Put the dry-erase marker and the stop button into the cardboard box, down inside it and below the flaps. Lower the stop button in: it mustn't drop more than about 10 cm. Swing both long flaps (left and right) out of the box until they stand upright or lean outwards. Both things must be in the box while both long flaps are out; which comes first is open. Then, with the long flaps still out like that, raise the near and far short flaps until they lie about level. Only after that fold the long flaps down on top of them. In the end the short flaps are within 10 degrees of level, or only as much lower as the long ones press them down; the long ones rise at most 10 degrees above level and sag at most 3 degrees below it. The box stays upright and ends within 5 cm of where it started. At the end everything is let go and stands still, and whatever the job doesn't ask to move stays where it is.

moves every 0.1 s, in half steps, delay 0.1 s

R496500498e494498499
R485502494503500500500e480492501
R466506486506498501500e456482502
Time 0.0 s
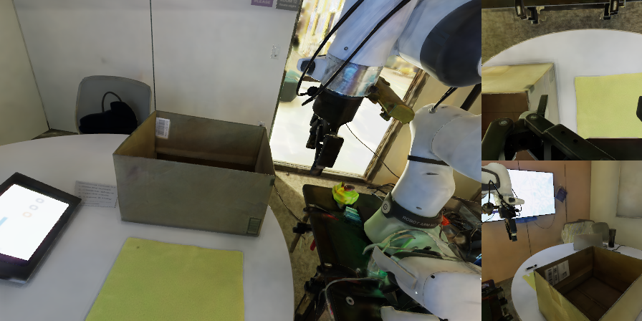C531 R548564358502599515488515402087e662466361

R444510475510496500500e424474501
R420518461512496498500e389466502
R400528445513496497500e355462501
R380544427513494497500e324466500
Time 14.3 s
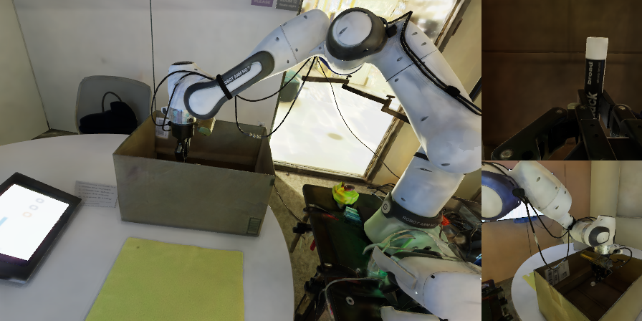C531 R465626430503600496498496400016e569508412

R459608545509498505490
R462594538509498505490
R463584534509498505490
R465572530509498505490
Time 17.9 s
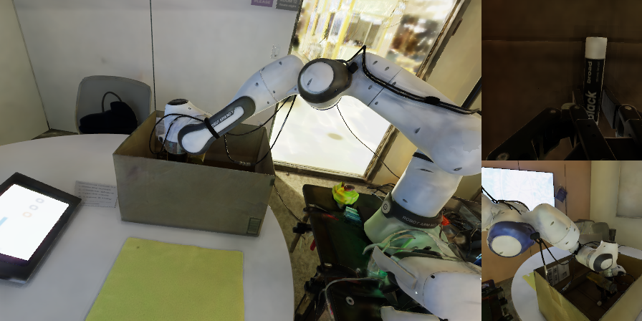C531 R459655437500600500498500400030e561533411

R505482496499500498509
R503470498
R501444502503496500510
R499422506508494501507
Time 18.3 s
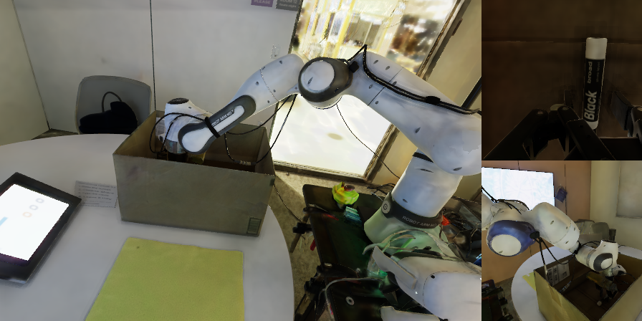C531 R459653437500600501498501400044e562532411

R497412518521488504510
R494408528532484505500
R492412537539480507507
R490418542544478511500
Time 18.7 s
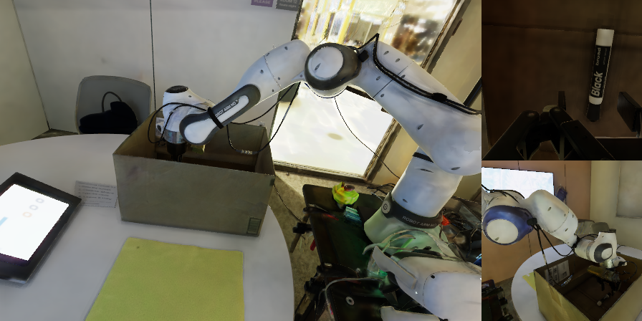C531 R457641441498599511504511401055e563523410

R487420541547478511506
R485420542547478511500
R484418541547476511506
R481416541547476511500
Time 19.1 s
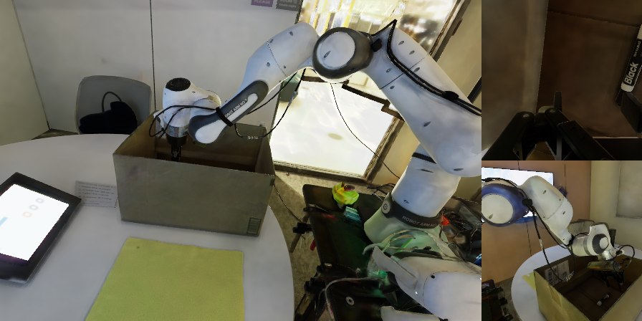C531 R455630449490594533513534407062e563514406

R480416539547476511507
R479418537546476512500
R476418534546474512507
R477418532546474512500
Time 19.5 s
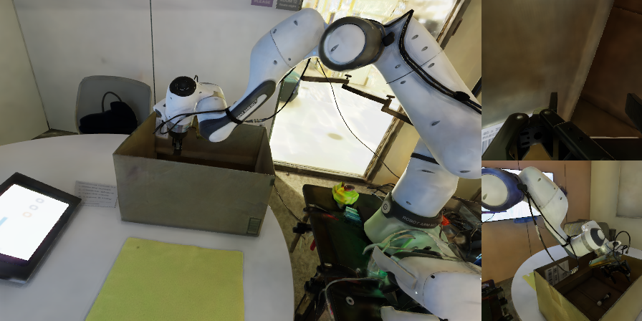C531 R453618457481582554521557421069e563507400

R477418532546474512507
R474418528546474512500
R471418528544474511507
R469418525544474511500
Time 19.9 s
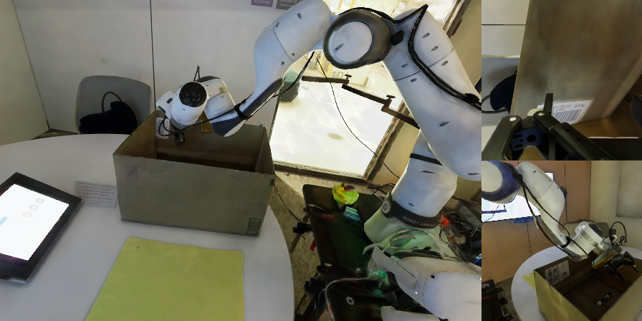C531 R450606465469565570525576441077e563502395

R468426521543472512506
R468436515541472513500
R473462498538470516505
R476486486535470518500
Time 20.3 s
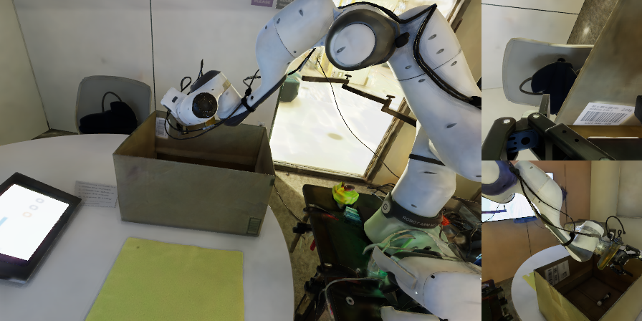C531 R448595472456545578526589464084e563501390

R484520467532470523500
R487544454530470528500
R488568440525470528500
R490584433522472528500
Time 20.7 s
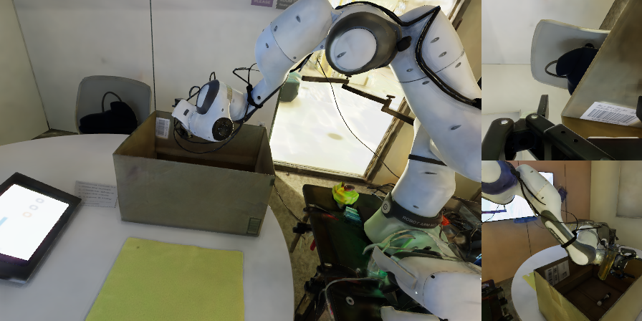C531 R449596471441526577519596482086e561502386

R490582436517474525500
R490584439516476523500
R488584443516476523500
R485568453513480520500
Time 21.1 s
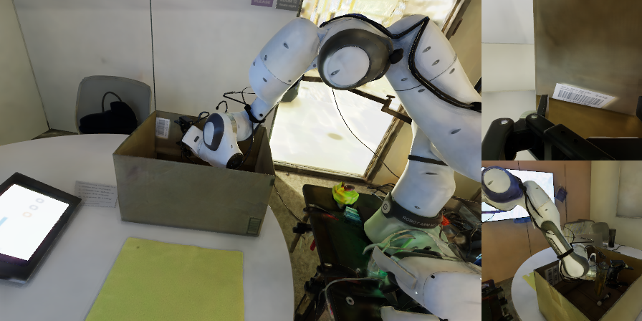C531 R451608465431512571508599492086e557508383

R484572457514482514500
R480576462516484513500
R478576472516486508500e470598475
R474578480518490503500e471606477
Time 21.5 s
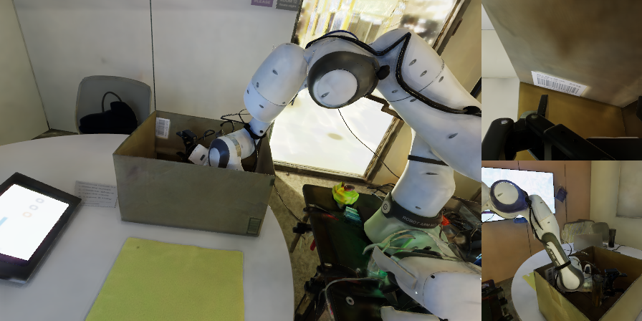C531 R453619461425501566501600499086e553518381

R468570489518492501500
R463562496517494502500
R463542509512498503500
R464526519510498503500
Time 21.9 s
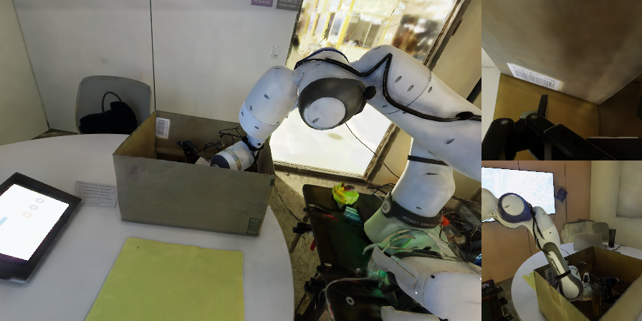C531 R452627461423498564502600505086e551527379

R466514525507500502500e492556496
R469508525e495548497
R471512518
R473516504
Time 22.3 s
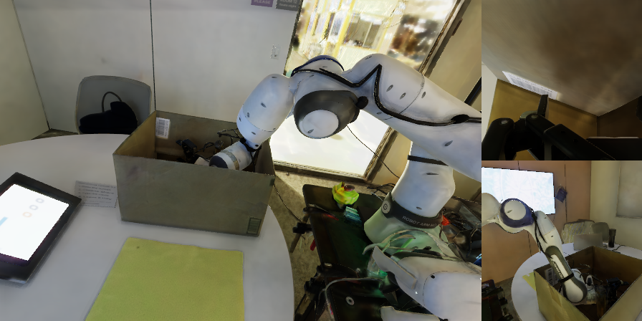C531 R451627466423495563501600508086e550531380

R473518498
R473520498
R474518503
R474518506e496540488
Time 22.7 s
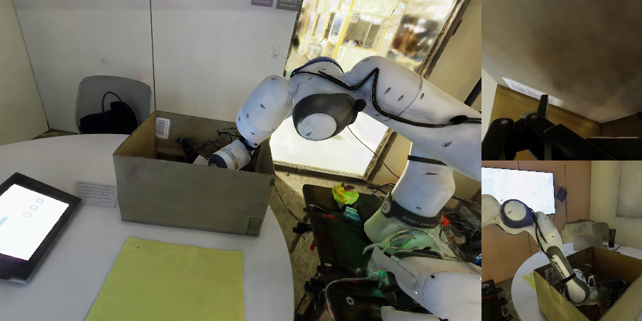C531 R450626468423495563500600509086e550533381

R476520502e496538488
R475520494
R475522484
R476520483
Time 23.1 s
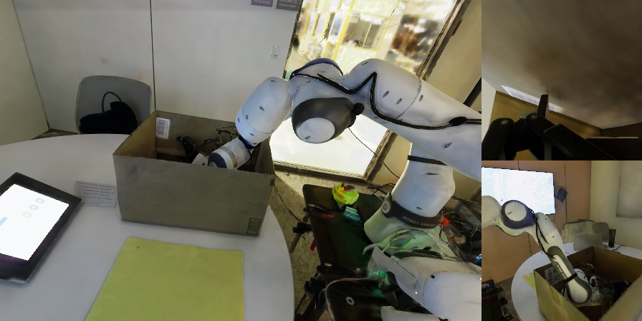C531 R450626470423495563501600509086e550534380

R478520485
R479516486
R483510488
R489504496
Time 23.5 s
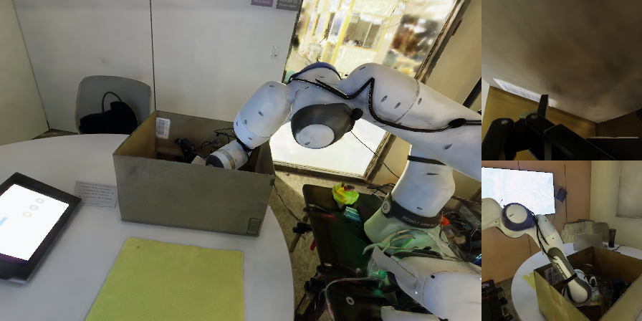C531 R447629468423495563500600508086e550537379

R496498501
R499496506
R502496506
R502496503
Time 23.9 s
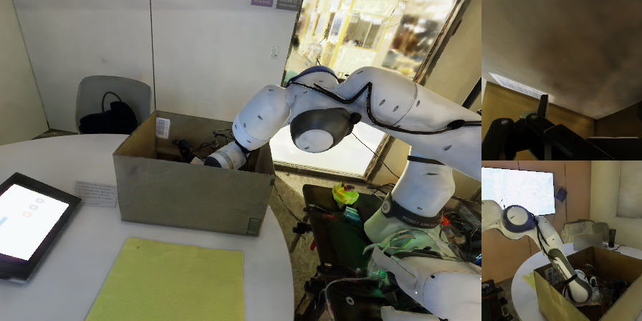C531 R446629468422495563500600508086e550538379

R504498502
hold
hold
hold
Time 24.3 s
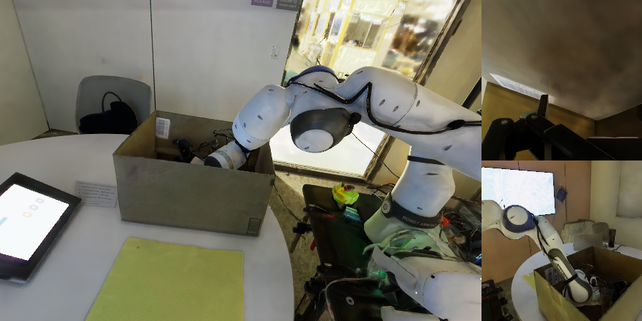C531 R446629468422495563501600509086e550538379

hold
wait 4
R503496498
R502492499
R502484499
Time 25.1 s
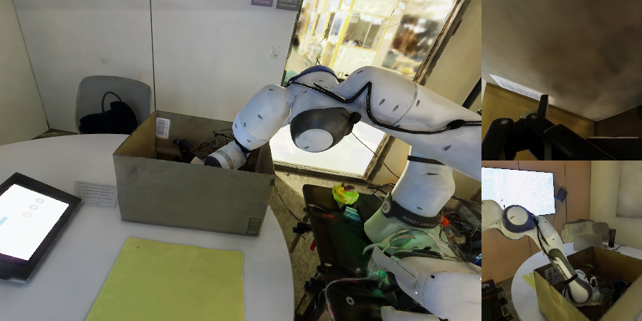C531 R447629468423495563501600509086e550538379

R504476499
R504470499
R506464498e500472477
R506464495e499470473
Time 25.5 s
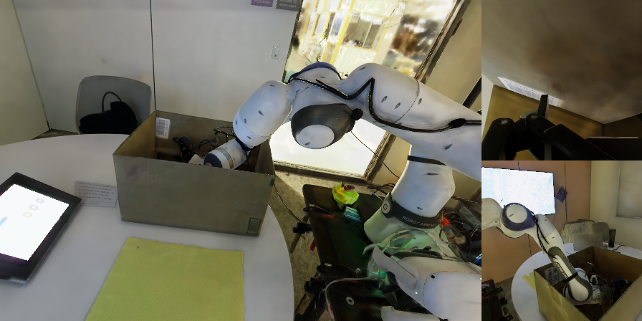C531 R447625469423495564500600508086e550535379

R505462491
R507468479
R504468473498498501500
R507464467494498505500
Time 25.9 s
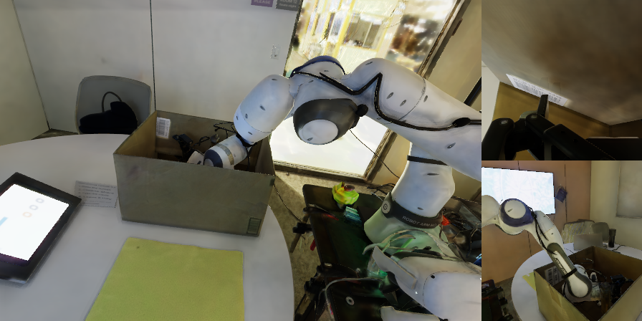C531 R447623467423497564502600508086e550531377

R507462464489498506500
R511456463482498509500
R517454463475500510500
R520450464469500509500e515424465
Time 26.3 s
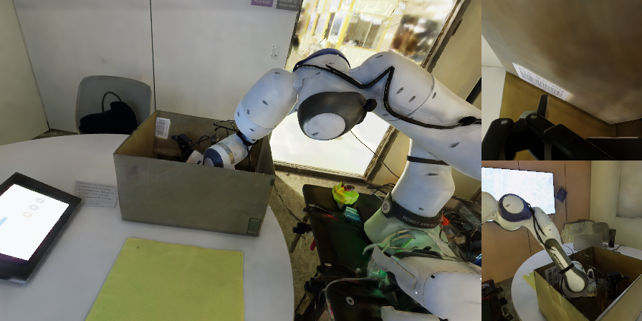C531 R447621462423499563502600503086e550527374

R521446465463500509500e521414468
R522444467458500502500
R525444470453500496500
R524440473454498491500
